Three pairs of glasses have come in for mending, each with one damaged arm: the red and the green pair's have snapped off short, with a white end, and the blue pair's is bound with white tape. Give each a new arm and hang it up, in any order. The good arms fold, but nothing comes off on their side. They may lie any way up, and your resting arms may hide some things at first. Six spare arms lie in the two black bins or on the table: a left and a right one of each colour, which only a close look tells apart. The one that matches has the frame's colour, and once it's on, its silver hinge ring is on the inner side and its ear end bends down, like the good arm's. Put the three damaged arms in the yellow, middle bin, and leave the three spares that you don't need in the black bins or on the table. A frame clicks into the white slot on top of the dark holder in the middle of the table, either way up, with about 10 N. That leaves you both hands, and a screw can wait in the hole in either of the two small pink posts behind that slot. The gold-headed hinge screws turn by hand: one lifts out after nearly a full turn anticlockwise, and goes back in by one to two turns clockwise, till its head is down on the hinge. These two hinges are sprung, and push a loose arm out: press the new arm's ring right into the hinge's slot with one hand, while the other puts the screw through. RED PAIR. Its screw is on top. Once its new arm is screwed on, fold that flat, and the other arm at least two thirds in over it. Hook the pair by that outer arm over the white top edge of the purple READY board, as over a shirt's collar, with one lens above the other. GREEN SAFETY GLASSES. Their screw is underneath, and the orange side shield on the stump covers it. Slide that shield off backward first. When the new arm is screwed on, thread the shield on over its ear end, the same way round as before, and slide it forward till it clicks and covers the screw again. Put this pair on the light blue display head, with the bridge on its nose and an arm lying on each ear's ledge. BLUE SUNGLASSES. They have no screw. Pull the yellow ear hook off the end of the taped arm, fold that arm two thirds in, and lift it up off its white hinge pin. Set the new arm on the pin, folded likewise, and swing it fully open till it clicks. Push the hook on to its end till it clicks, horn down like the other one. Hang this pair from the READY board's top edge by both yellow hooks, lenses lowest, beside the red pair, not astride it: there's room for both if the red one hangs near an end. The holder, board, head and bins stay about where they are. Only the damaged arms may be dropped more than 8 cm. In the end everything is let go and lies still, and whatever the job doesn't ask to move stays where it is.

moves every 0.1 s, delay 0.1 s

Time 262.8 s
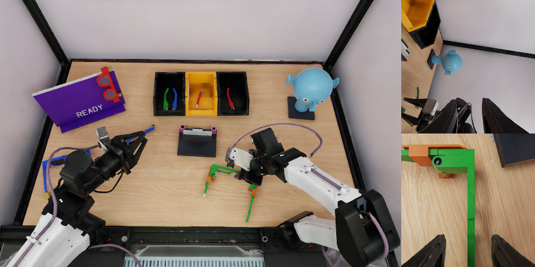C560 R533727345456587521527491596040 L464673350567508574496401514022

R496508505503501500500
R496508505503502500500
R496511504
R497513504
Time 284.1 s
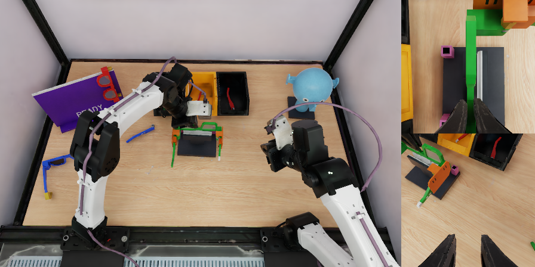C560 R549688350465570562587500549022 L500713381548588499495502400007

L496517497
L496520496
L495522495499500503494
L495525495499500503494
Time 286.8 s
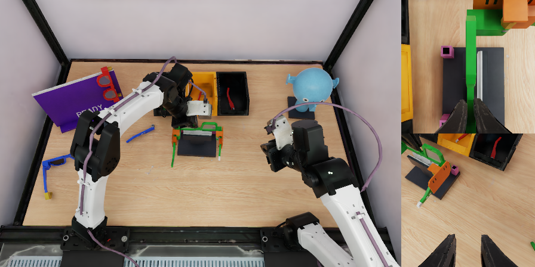C560 R549688350465570562587500549022 L500713381548588499494501400007

L496513495
L496516497
L496517497
L496519496
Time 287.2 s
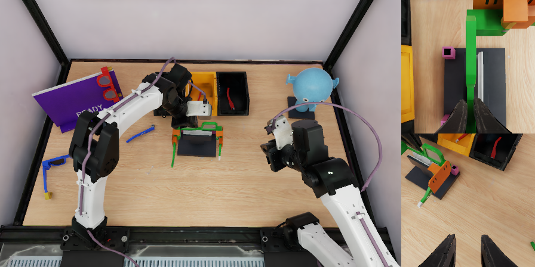C560 R549688350465570562587500549022 L500713381549587500494503400007

L495523496498500503494
L495526495498500503494
L495528495498500503494
L494528495498500504494
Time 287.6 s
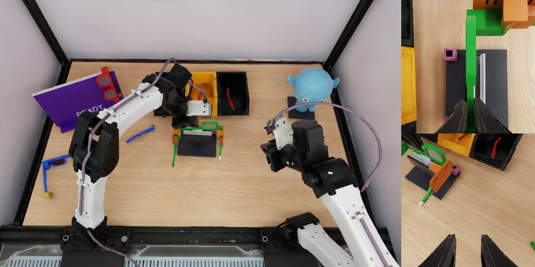C560 R549688350465570562587500549022 L500713381550587501494504400007

L494528495497500504494
L494528495497500504494
L494528495497500504494
L494528494497500505494
L494528494497500505494
L494528495497500505494
L494528495497500505494
L494518495496500505494
L494508495496500506494
L493502494495500506494
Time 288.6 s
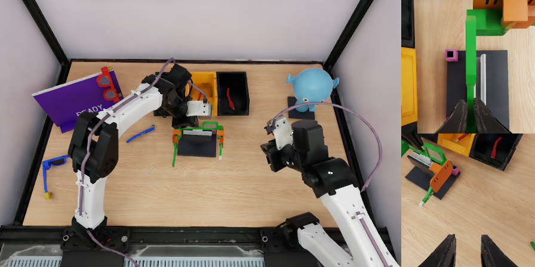C560 R549688350465570562587500549022 L500713381550586501494505400007

L493495493495500506494
L493495489496500505494
L494497486497500504494
L494502485497500504494
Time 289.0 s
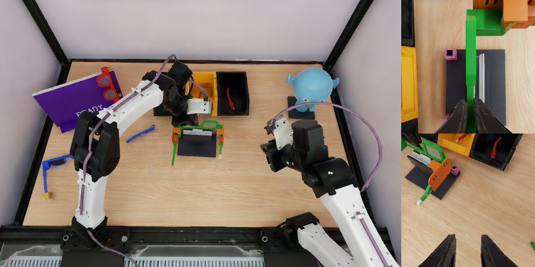C560 R549688350465570562587500549022 L500711381548588499495502400007

L495504486498500503494
L495506486498500503494
L494509487498500503494
L495509490
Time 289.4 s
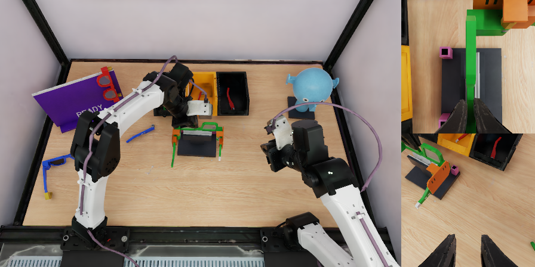C560 R549688350465570562587500549022 L500712380547588497494500400007

L496506492
L496504493
L496502493
L496502492
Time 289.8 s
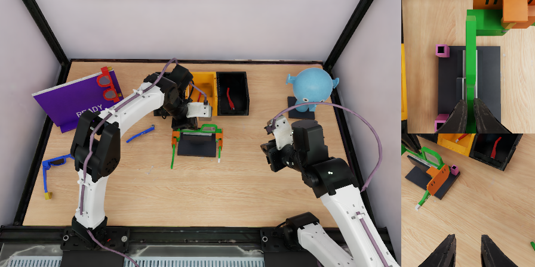C560 R549688350465570562587500549022 L500714379547588497494500400007

L496501492
L496501492
L497500493
L498496496
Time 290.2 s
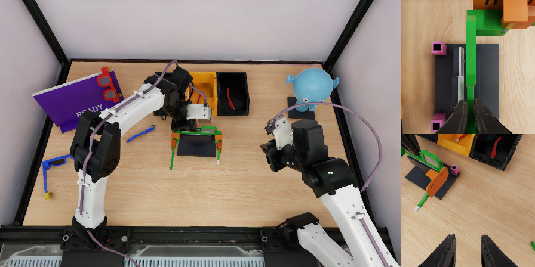C560 R549688350465570562587500549022 L499715378546589496494499400007

L499497498
hold
hold
hold
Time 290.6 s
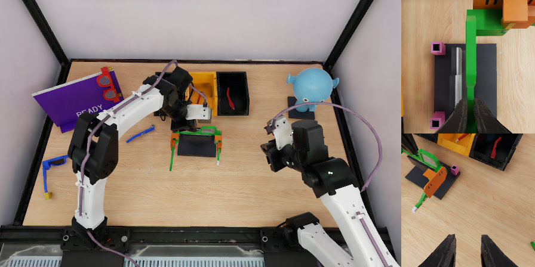C560 R549688350465570562587500549022 L499714377546589497494500400007

hold
L500501502
L499501505
L500504505
L499506506
L500510506
L500513507
L501514506
L500517505
L500520504
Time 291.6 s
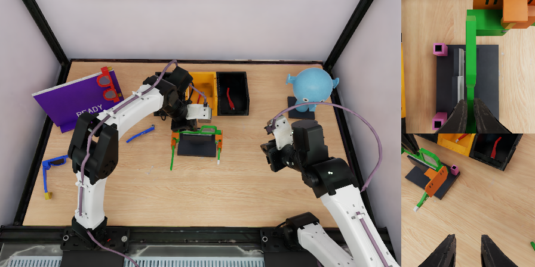C560 R549688350465570562587500549022 L499714378546589498494501400007

L499522504
L499523504
L499522504
L499521504
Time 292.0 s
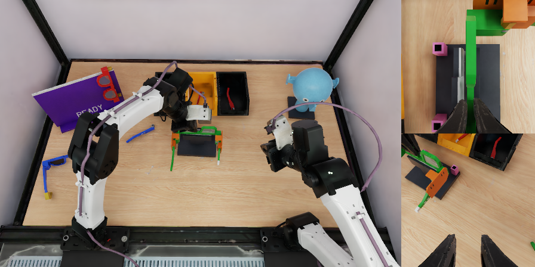C560 R549688350465570562587500549022 L499715378546589499494502400007

L500521503
L500521503
L500521503
L499521504
L499521504
L499521504
L499521503
L499510503
L499499502
L499497503
L499495505
L500495507
L501498507
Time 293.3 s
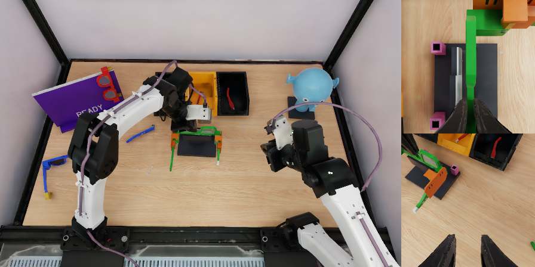C560 R549688350465570562587500549022 L499713378546589498494501400007

L500505505
L500510503
L500514504
L500518503
L500518504
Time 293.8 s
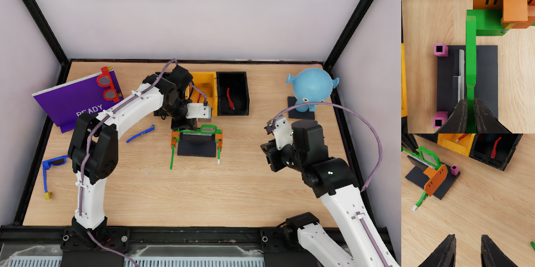C560 R549688350465570562587500549022 L499712378546589498494501400007

L499521503
L500520504
L500523504
L500523503
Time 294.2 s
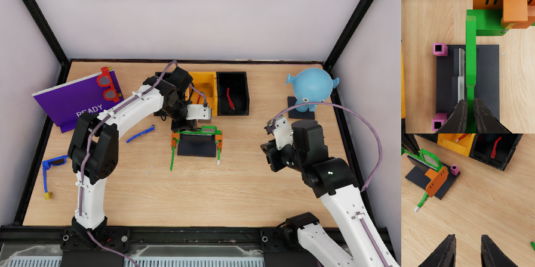C560 R549688350465570562587500549022 L499714378546589499494501400007

L499522504
L499521504
L499521504
L500521503
L500521503
L500521503
L499521504
L499521504
L499521504
L499509504
L499498503
L499496505
L499494506
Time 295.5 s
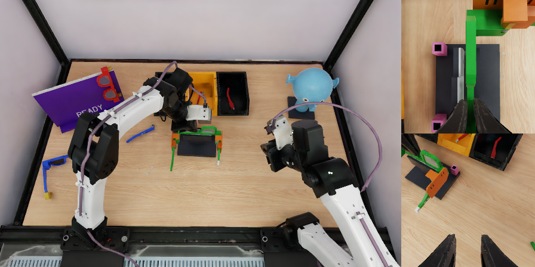C560 R549688350465570562587500549022 L499715378546589498494501400007

L500497508
L500502507
L499508505
L499510504
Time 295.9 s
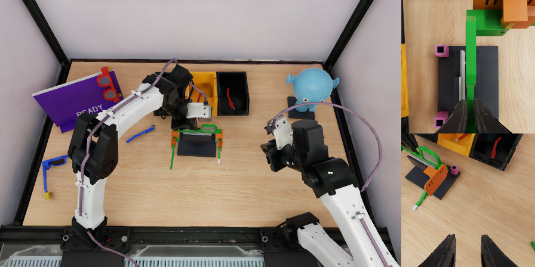C560 R549688350465570562587500549022 L499712378546589498494501400007

L499510505
L499510505
L499510505
L499509505
L499509505
L500509504
L500505504
L500499504
